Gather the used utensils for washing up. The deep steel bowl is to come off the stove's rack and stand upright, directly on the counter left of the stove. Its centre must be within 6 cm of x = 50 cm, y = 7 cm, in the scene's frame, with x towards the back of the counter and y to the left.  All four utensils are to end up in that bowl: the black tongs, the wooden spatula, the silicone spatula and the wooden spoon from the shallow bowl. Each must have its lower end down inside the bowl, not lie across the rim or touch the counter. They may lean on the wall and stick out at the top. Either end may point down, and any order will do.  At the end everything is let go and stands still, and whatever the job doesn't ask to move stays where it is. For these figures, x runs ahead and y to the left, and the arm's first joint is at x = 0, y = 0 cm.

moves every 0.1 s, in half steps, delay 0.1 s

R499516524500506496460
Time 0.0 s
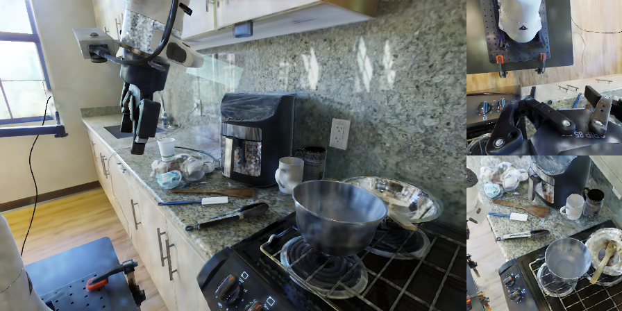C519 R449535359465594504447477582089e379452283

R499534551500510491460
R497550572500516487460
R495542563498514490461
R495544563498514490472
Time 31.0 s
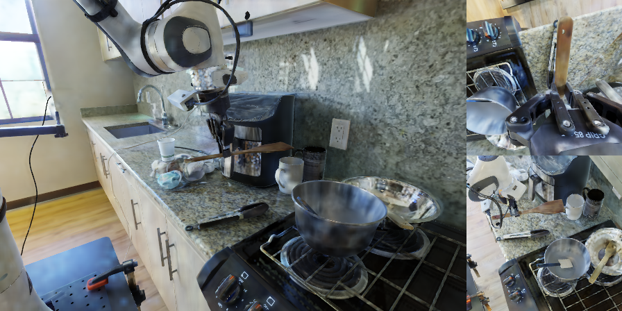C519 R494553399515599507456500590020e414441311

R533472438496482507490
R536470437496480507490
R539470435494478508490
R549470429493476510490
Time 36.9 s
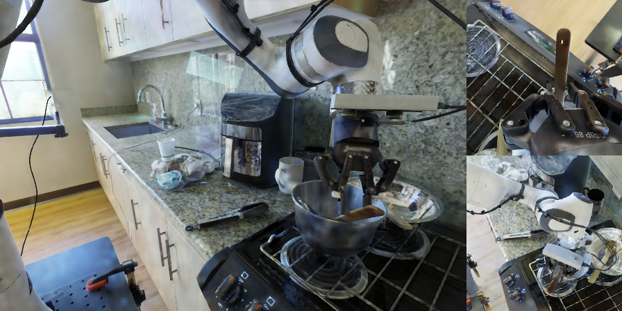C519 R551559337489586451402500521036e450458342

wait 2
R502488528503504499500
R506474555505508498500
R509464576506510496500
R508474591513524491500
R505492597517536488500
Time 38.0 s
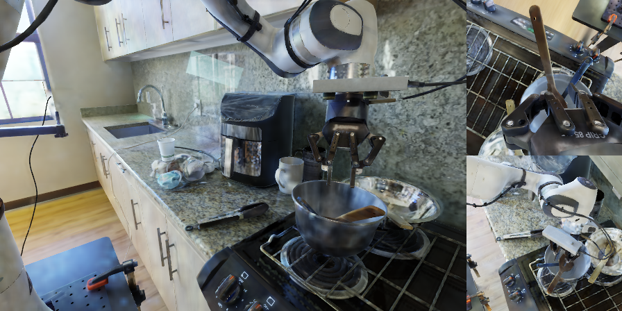C519 R551553354488592462410506544036e449458343

R508516591516550477500
R511518590515550474500
R511520590513550473500
R510522588512550472500
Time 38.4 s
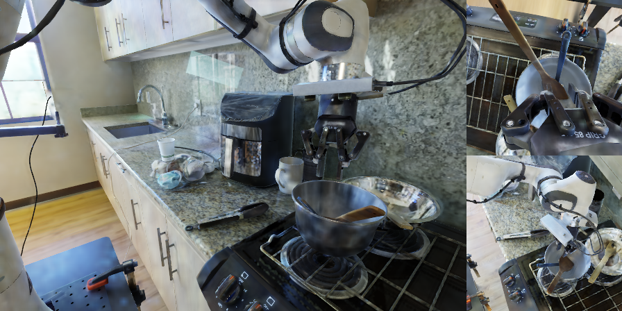C519 R551554366490595471425512565036e448459345

R508528587509550473500
R505532583509550473500
R503538578506548474500
R504540567505544476500
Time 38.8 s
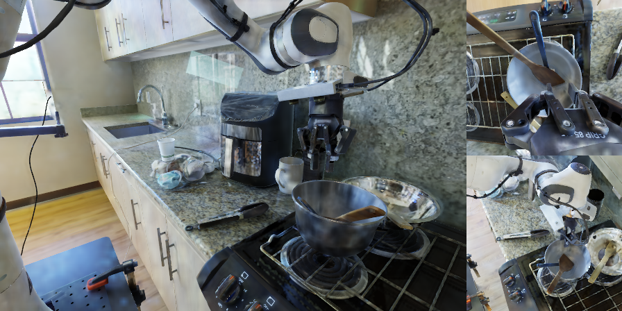C519 R551555378497597475445519581036e447459348

R505536556505538480500
R507536544504532484500
R507532535504526487500
R508530529504522488500
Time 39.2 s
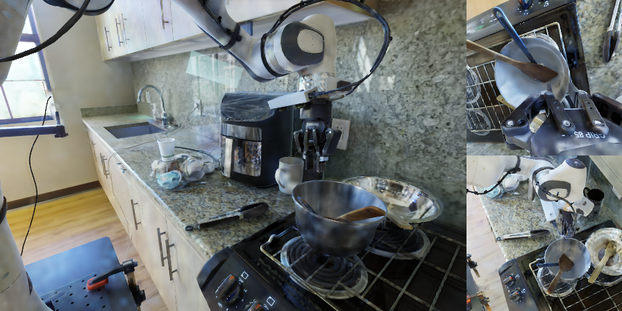C519 R550559386501597476462523590036e446460351

R508528524503518490500
R506526523503516490500
R506526523503514490500
R508524524503514490500
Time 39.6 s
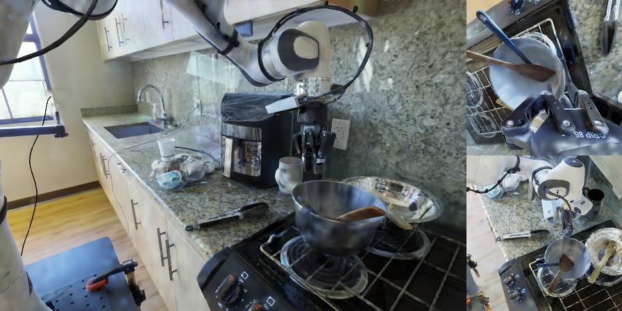C519 R550561389503597475470525592036e445462353

R507524521504512493500
R506520514503508495500
R508516511504506496500
R509514509504504497500
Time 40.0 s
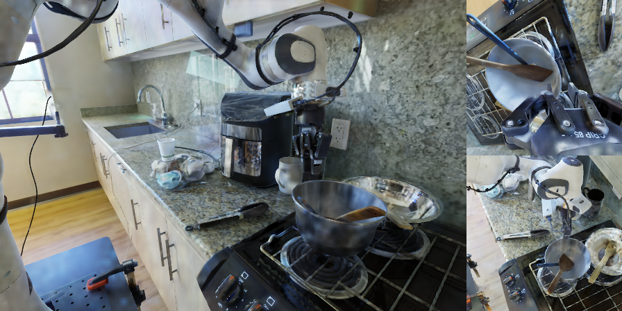C519 R550562391505597475475526593036e445462354

R507512508
R507512508
R507512508
R504510506
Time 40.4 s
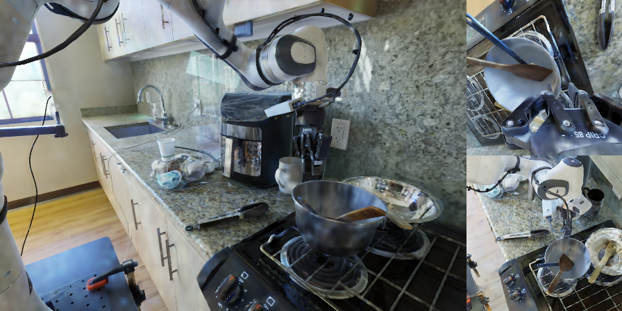C519 R551563391505597476476525594036e445463355

R503506504
hold
hold
R500496500
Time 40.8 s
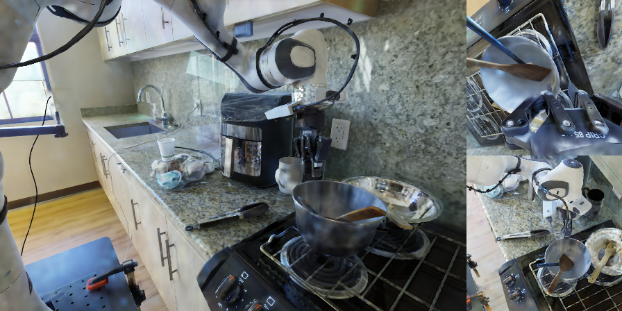C519 R551565392506597476477524594036e446464356

R500496500
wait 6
R501522494
R504546491
R504562487
R506572483
R505564485
R504552488
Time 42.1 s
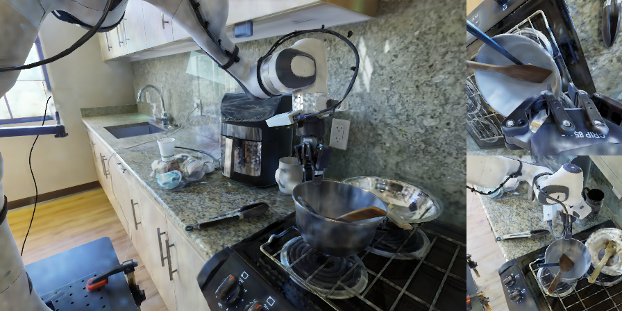C519 R552571390506597475478525594036e447465357

R501532494502498501464
R498520499504496502464
R497512501504496500468
R496510500504496502478
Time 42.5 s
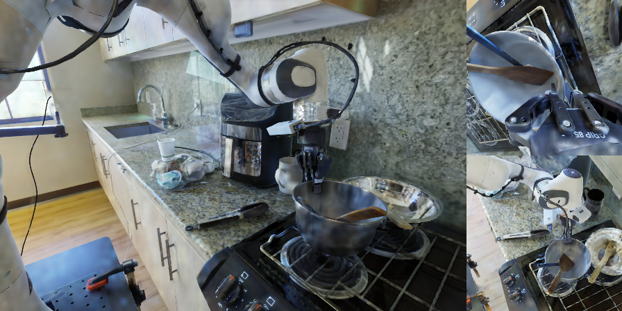C519 R553575389506597475478526594017e448467358

R496510500504496502488
R494510499
R494510499
R495508497
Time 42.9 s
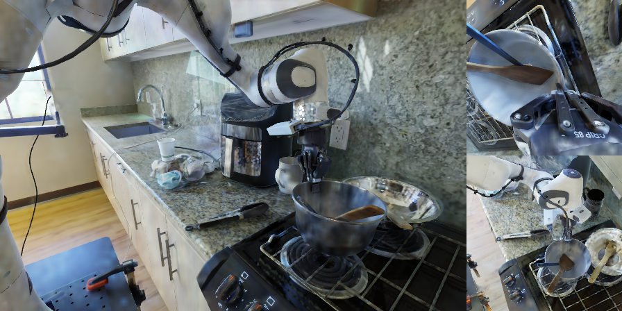C519 R553575390506597475478525594004e448467358

R495508497
R496506496
R496506494
R496506494
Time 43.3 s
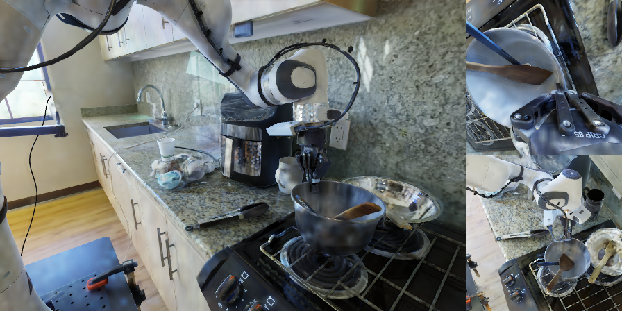C519 R553575390506597477476524594004e448466357

R496470494
R497436492
R496438494
R496440494
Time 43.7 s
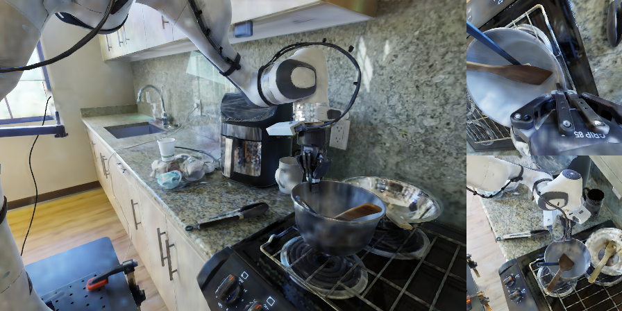C519 R553575390506597478476523594004e448466357

R497448496
R497456496
R497460496
R499460497
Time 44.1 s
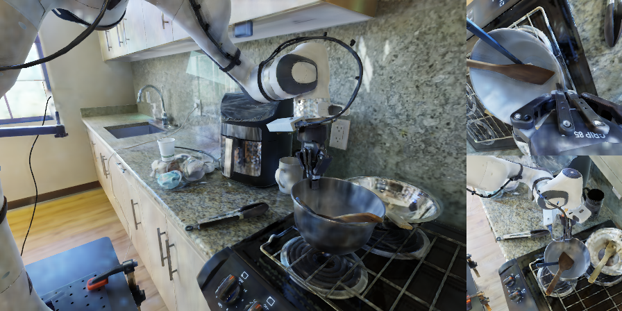C519 R552573390506597478476522595004e447465356

R501460498
R503468499
R504480500
R504494500
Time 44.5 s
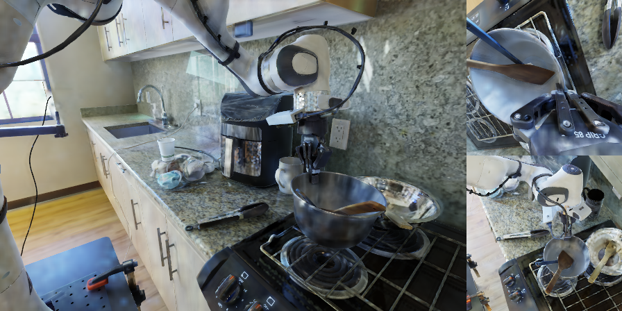C519 R552568389505597478475523594004e446463354

R504504500
R504508500
R506508501
R507508499
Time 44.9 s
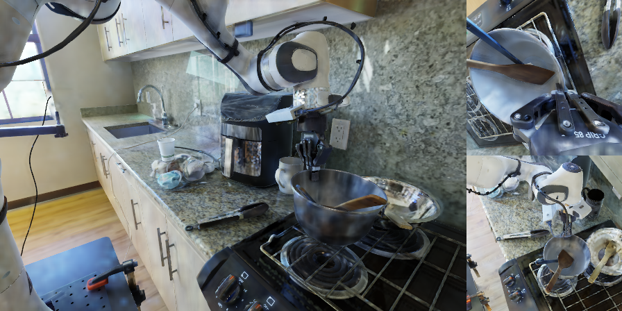C519 R552567389505597477476524594004e446463354

R507508499
R506506501
R505502503
R504500504
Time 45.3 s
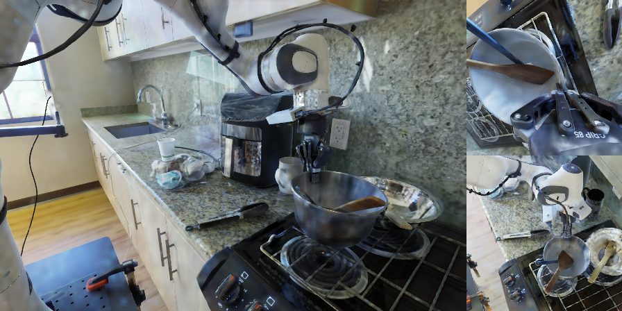C519 R552568389505597476476524594004e446463355

R503498504
hold
hold
hold
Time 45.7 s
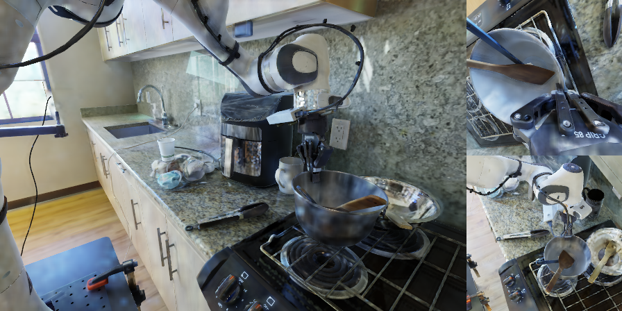C519 R552567389506597476476525594004e446464355

hold
R477502511
R457504519498500499496
R446506522
R445514517
R448518510
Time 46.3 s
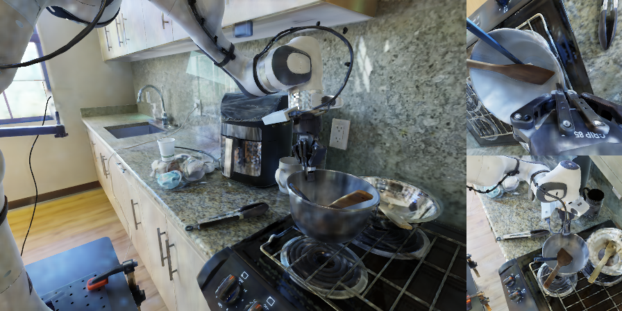C519 R549568393506597475477526594004e445464356

R457518501
R466516496
R470512496503500499496
R473508495
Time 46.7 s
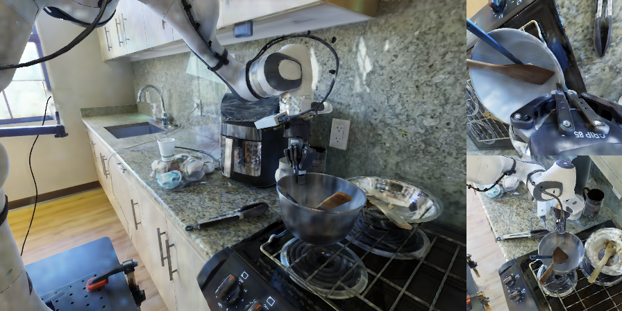C519 R545572395506596473477527593004e443464358

R477508497
R479510496
R482514496
R485512495
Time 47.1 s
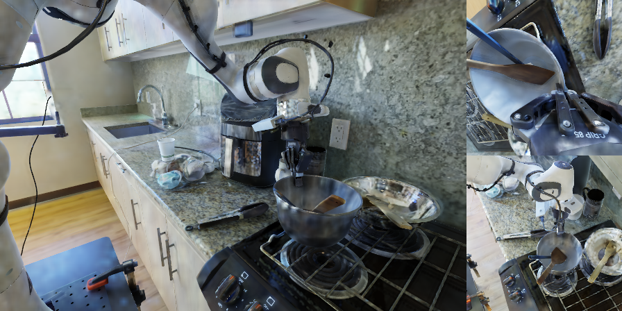C519 R543574395506596473477528593004e443464358

R487508496
R487504498
R487502498
R487502498
R487502498
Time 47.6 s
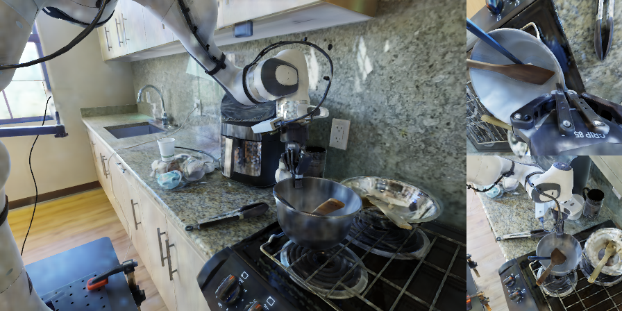C519 R543575394506596473477528593004e442463358

R487502498
R489504499
R491504500
R493504501
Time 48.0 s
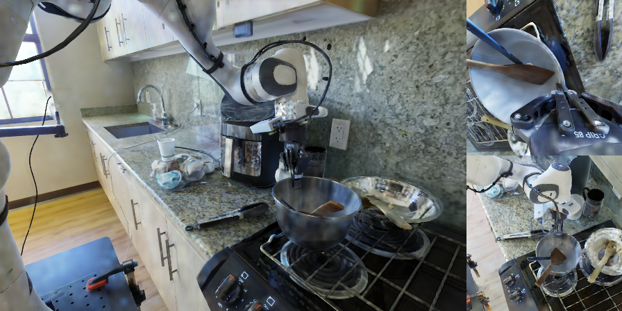C519 R542574394507596474477527593004e442462356

R497504501
R500504500
R502504501
R502504501
R502504501
R502504501
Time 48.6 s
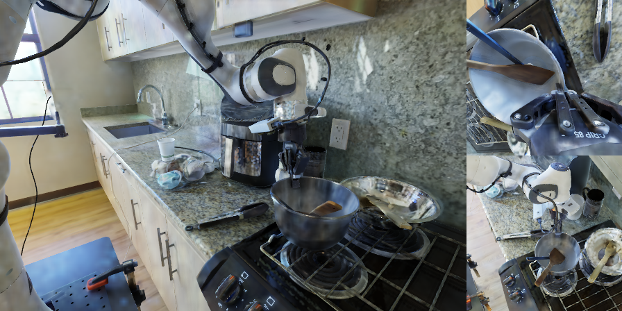C519 R541574394507597475477526594004e442462356

hold
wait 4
R503502499500500500528
R503502499500500500528
R503502499500500500526
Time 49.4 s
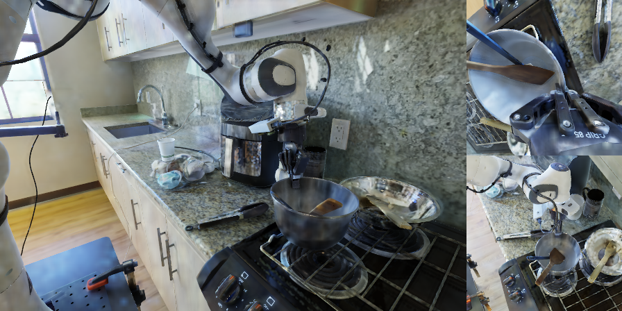C519 R541575394506597475477526594011e442462356

R502502501500500500516
R501500503500500500506
hold
R500500504
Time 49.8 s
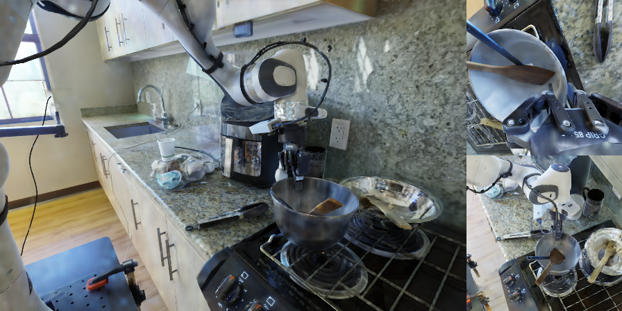C519 R541575394506597475477526594032e442462356

R500500504
R500498504
R501498503
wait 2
R501456512
R501414521500496500500
R521408499503484499518
R539414471506472501518
R538440452504472502514
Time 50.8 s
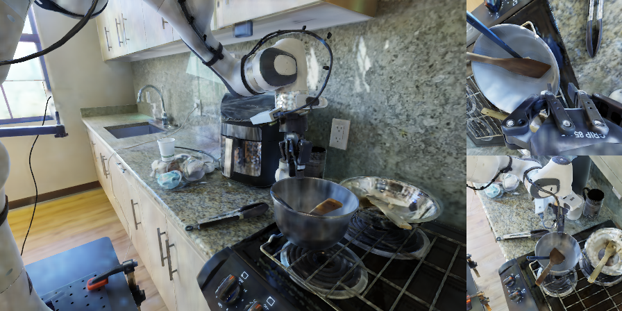C519 R544567398508597477474524594040e442461355

R547462432505466503505
R556478429505460503500
R547488443506464501500
R548494444510462503500
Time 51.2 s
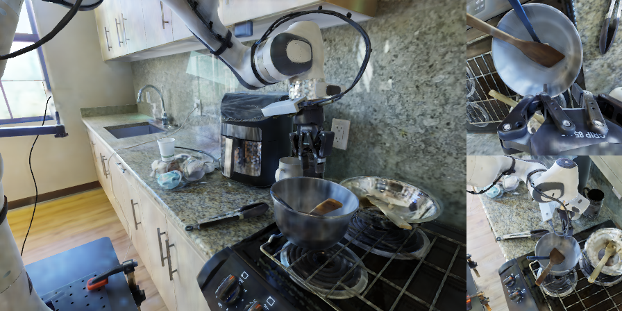C519 R551562391510598481462522590050e443459351

R549494446512460504500
R538494456512464504500
R545492451512462504500
R549490451513458504500
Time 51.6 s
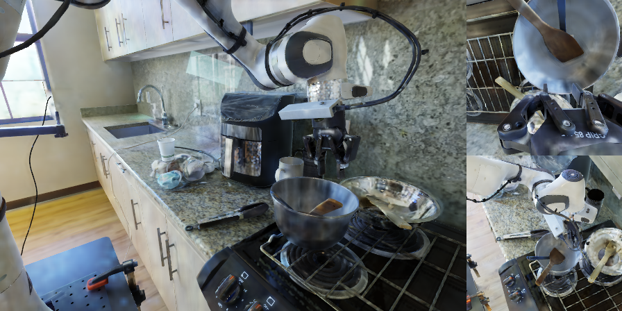C519 R561562382512598487445518582050e447459347

R542488461512464504500
R552488454512462504500
R559488454512460504500
R552492463510464503500
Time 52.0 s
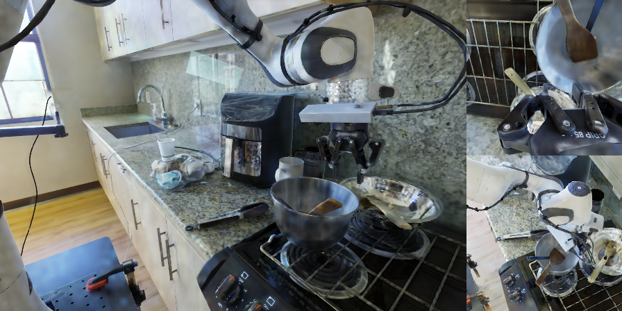C519 R567561374511599494432512572050e451459343

R560496456509462504500
R564500452508458506500
R555502463507464508500
R560510456507464508500
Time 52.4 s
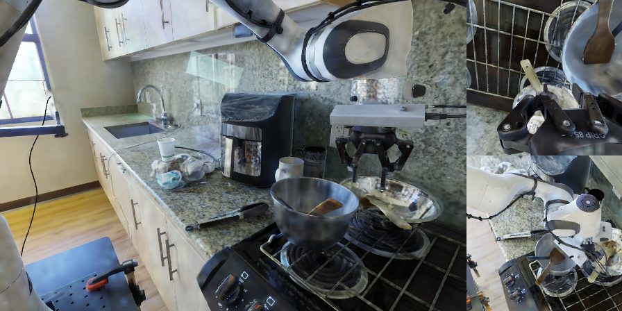C519 R576560367511599501420508559050e456462339

R559514458507462508500
R556516463505464507500
R547526470504472506500
R537532480502478505500
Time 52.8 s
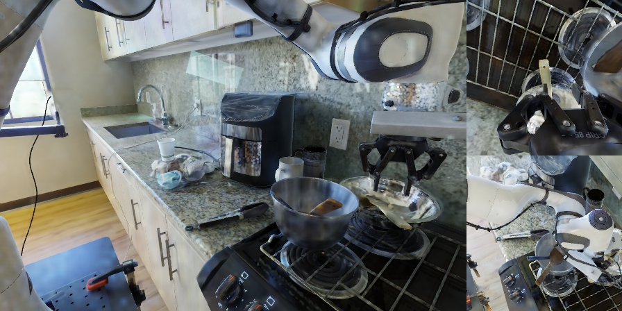C519 R583561360507600506411504546050e463466336

R525534490502482505500
R519532494502486505500
R516524495503488504500
R513518493503490504500
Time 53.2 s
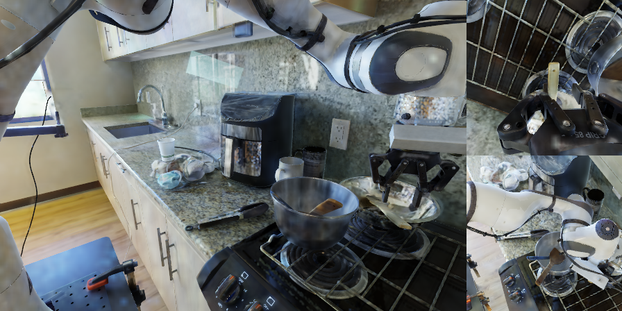C519 R587566358505600507408502540050e468471336

R511514492503490504500
R511514492503490504500
R511514492503490504500
R508512493501492503500
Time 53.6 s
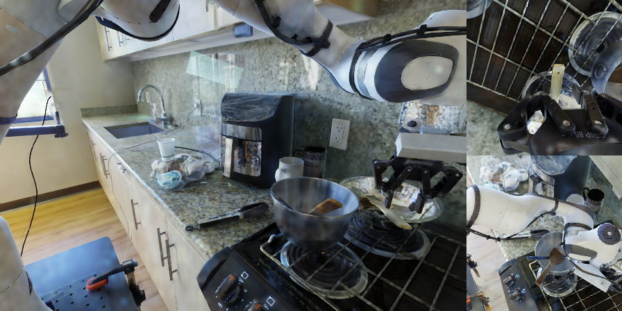C519 R588569358504600508407501537050e470473335

R507508495501494503500
R504504497
hold
hold
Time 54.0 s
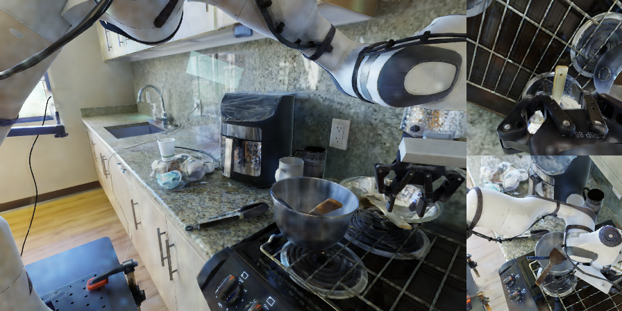C519 R589571357504600508407501536050e471475335

R501498498
R502498496
R502498496
hold
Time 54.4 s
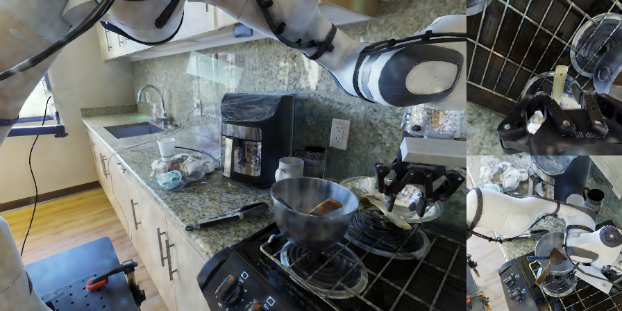C519 R589571357503600508406500535050e471475335

hold
hold
hold
hold
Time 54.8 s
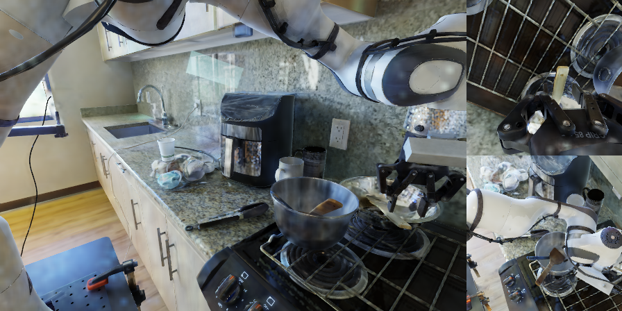C519 R589571357503600509406500534050e472476334

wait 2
R495524502500504500500
R491548504500508500500
R493560505500508500500
R497564505499508497500
R500550504500506496500
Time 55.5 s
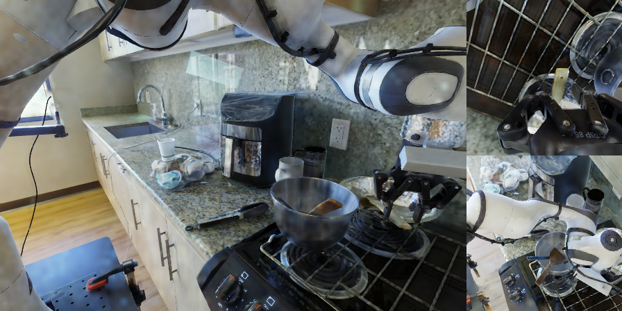C519 R588576357501600509406498535050e473477335

R501536503500506496500
R500520500500506496460
R500508500500506496460
R500502500500506496460
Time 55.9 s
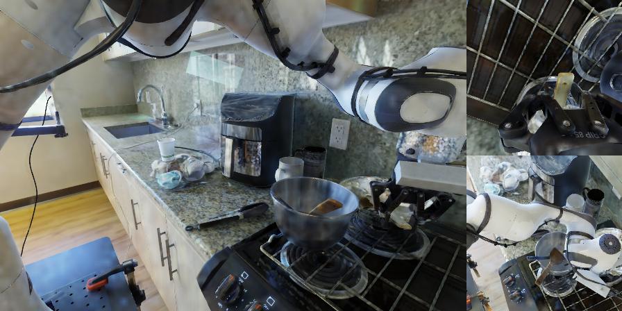C519 R588582358501600509406498535041e474480336

R500500500500506496464
R500500500500506496473
R500500500500506496474
R498500499500504496474
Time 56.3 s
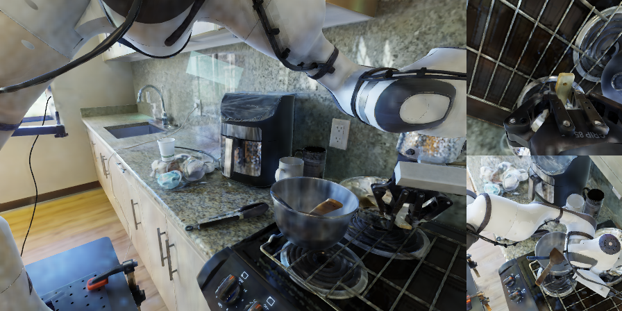C519 R589582358502600509407498536026e474480336

R494500499
R492498498
R489498499
R492498498
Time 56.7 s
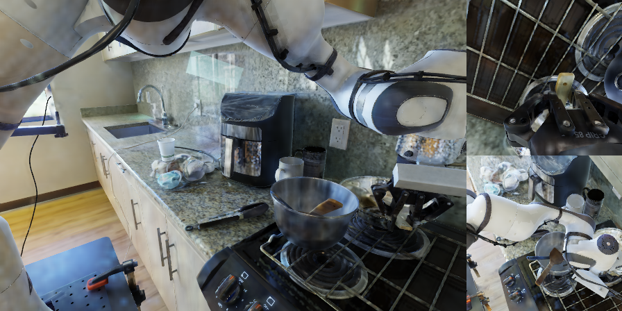C519 R589582358504599509407500538026e474479336

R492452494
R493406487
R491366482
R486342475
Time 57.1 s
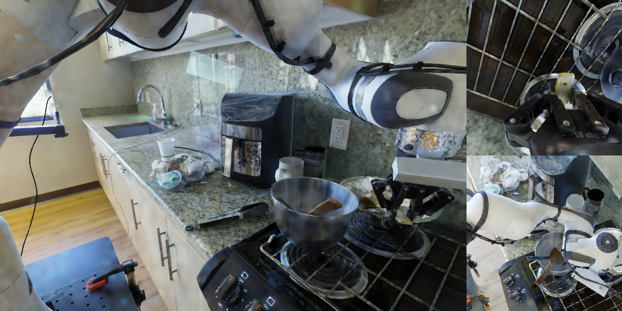C519 R589577358505599510407501538026e472476335

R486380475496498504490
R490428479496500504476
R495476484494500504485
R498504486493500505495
